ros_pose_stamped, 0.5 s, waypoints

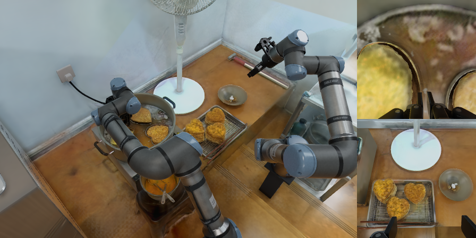R 373 -429 548, 49 -2 -87, 0 -100 3, 87. L 758 139 262, 0 0 -100, 38 -93 0, 10. Camera -78 540 1390, 45 -44 -78, -69 -72 0
right_pose: {position: {x: 0.3734, y: -0.4291, z: 0.5483}, orientation: {x: 0.968, y: 0.005, z: 0.252, w: 0.013}}
right_gripper: {position: 0.0873}
left_pose: {position: {x: 0.7585, y: 0.1389, z: 0.2622}, orientation: {x: -0.981, y: -0.193, z: 0.001, w: 0.002}}
left_gripper: {position: 0.0102}

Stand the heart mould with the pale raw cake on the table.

left_pose: {position: {x: 0.7589, y: 0.1415, z: 0.2552}, orientation: {x: -0.981, y: -0.192, z: 0.001, w: 0.002}}
left_gripper: {position: 0.0106}
